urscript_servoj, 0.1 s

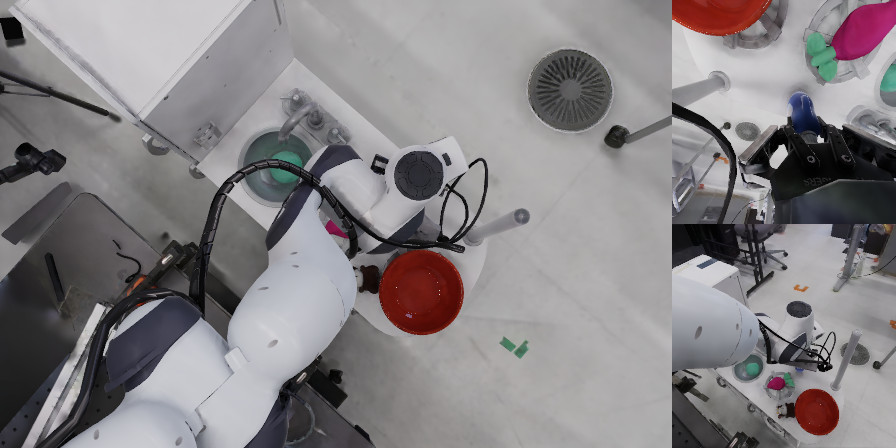R joints -8 95 8 -50 -9 153 -25, 722 -18 80, 14 5 -99, -40 92 -1, 44. Camera 505 -41 1289, 5 5 -100, 69 -72 0
servoj([-0.1346, 1.6575, 0.1462, -0.8719, -0.1618, 2.6649, -0.4336])
rq_move(128)

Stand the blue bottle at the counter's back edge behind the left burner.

servoj([-0.1441, 1.6778, 0.1612, -0.8322, -0.1492, 2.6195, -0.4659])
rq_move(247)
